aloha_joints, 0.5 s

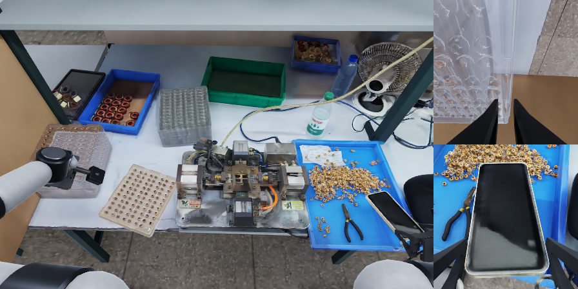R joints -47 84 -98 -72 85 -32 -29, 313 -517 122, 74 20 -65, 24 -97 -3, 77. L joints -56 69 -69 -88 -26 21 -64, 422 493 174, 3 42 -91, -100 -2 -4, 15. Camera 19 29 877, 62 1 -78, 1 -100 0
[-0.980, 1.208, -1.204, -1.540, -0.451, 0.375, -1.111, 0.17, -0.813, 1.469, -1.715, -1.261, 1.491, -0.562, -0.497, 0.86]

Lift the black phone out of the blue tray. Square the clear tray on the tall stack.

[-0.962, 1.187, -1.204, -1.517, -0.467, 0.373, -1.105, 0.18, -0.813, 1.469, -1.715, -1.261, 1.491, -0.562, -0.497, 0.61]
